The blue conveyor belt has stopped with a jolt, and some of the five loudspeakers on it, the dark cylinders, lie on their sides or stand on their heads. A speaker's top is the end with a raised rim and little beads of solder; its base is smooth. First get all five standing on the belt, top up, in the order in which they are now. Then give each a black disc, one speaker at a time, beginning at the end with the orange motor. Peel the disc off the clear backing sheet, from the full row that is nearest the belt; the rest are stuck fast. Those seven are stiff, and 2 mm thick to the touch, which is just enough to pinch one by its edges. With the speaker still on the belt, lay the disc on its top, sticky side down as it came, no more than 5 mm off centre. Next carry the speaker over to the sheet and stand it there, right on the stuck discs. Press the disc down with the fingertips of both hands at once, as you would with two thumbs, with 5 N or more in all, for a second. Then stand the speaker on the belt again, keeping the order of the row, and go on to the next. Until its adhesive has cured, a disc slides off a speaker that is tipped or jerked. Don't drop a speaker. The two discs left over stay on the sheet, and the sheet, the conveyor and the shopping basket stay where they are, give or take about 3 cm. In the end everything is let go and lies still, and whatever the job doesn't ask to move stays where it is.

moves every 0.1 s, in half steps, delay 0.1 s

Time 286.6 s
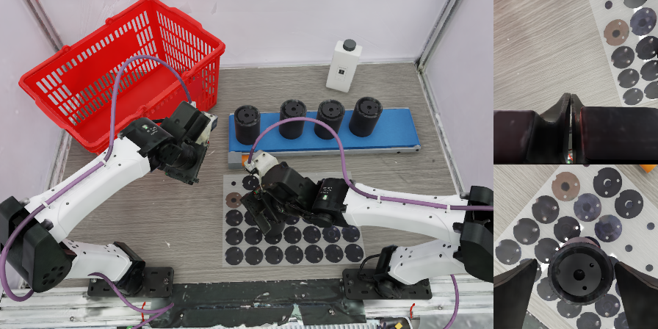C561 R509710338454574548571499570087 L463697353512592538593503463000

R520560490493500489500
R518552491493500489500
R518546491493500489500
R518540491493500489489
R518538491494500492489
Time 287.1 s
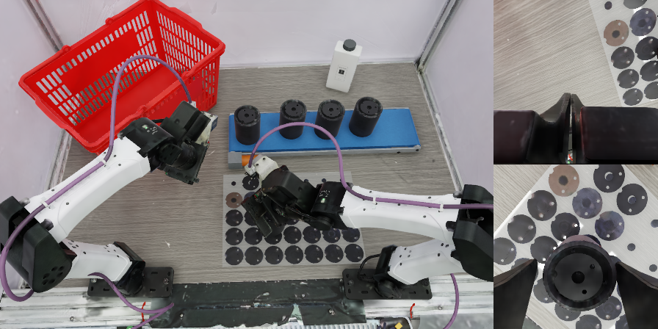C561 R510713338455575548571498570086 L463697353512592538593503463000

R518538491494500492492
R516536491494500492500
R515532492494500492500
R510522495496500494500
R505510497497500497485
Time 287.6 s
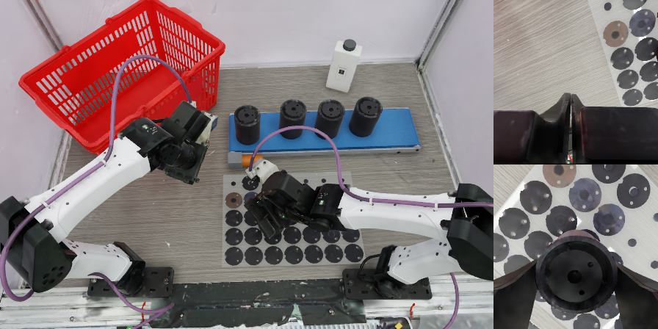C561 R511717337458578547571497570077 L463697353512592538593503463000

R501504498498500499485
R500500500500500500489
R500500500500500500490
R500500500500500500490
hold
R501490498
R505478497501500503490
R511456499
R516434501499500502490
R541422522499506502490
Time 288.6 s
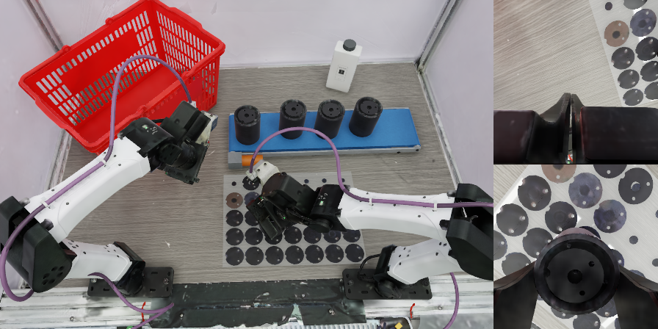C561 R513718336459579545571497570072 L463697353512592538593503463000

R558412547501514504490
R581418574504520506490
R598430580507520504490
R607444578508518503490
R609450577508516503490
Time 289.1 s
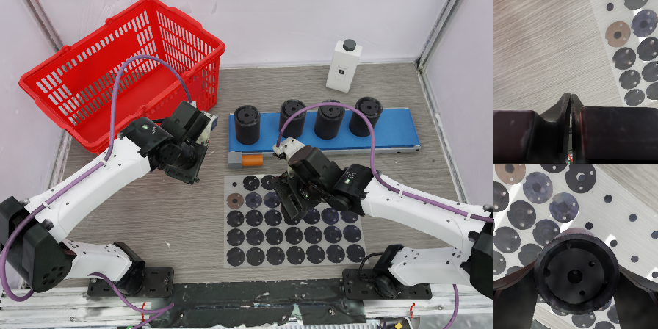C561 R529710347467581549581498558072 L463697353512592538593503463000

R610454575508514503490
R612454574508514501490
R611452571510512501490
R610444575514510503490
R610440581516510503490
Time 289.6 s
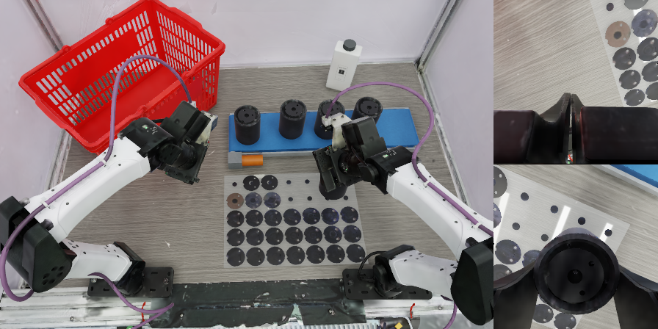C561 R555709360479582553592497540072 L463697353512592538593503463000

R612442587516510501490
R613446591517510499490
R614446593517512499490
R612444606519512500490
R611442616522514499490
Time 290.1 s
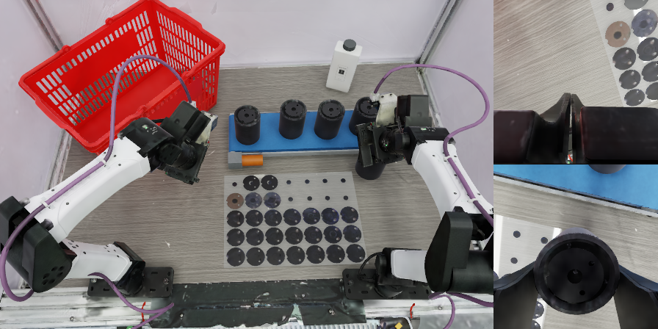C561 R580706373489582556597497523072 L463697353512592538593503463000

R604442630523516499490
R599442639524518498490
R590444651526520498490
R586446658528520499490
R568456648530520498490
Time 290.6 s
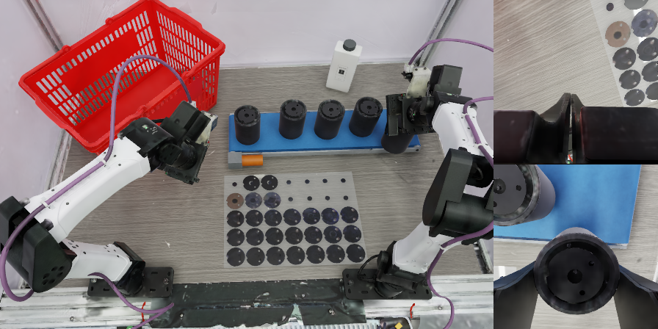C561 R600706393497581558600497508072 L463697353512592538593503463000

R556464635530518498490
R533482589524512498490
R519496555520508498490
R510496527511506499490
R505498510506504500490
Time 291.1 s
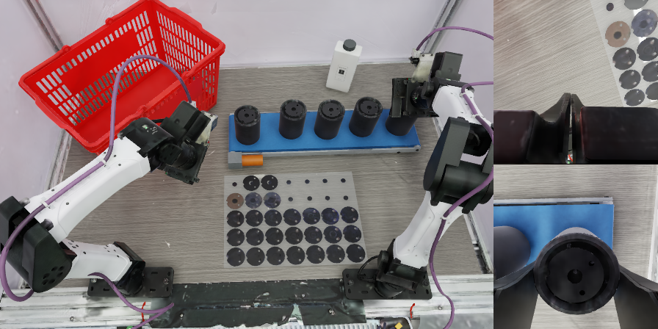C561 R607711409501579562600498501072 L463697353512592538593503463000

R503504499502504501490
R501508490499504502490
R503506492
R503506492
R503506492
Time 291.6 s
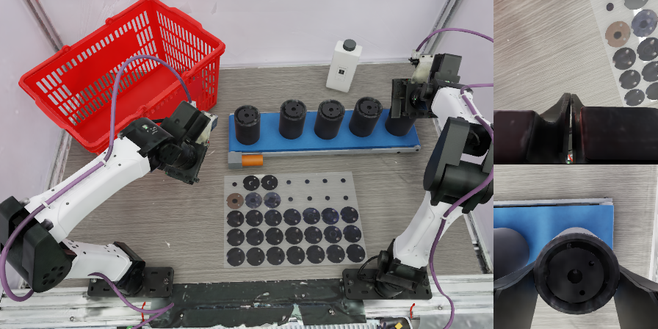C561 R607712409501578562600498501072 L463697353512592538593503463000

R503506492
R503506492
R503506492
R503506492
R503506492
R502506494
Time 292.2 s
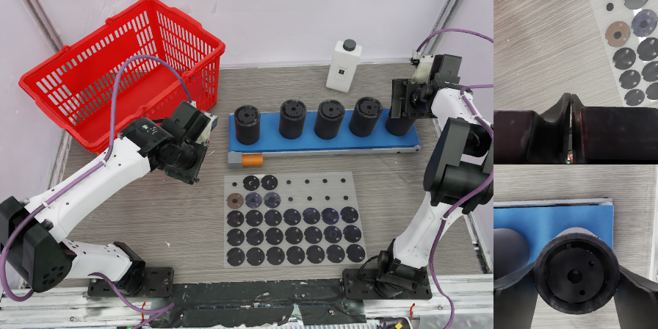C561 R607712409502578563600498500072 L463697353512592538593503463000

R502506494
R502506494
R500506494
R500506494
R501504496498500499490
R500504500500500500490
R500502500500500500516
R500502500500500500516
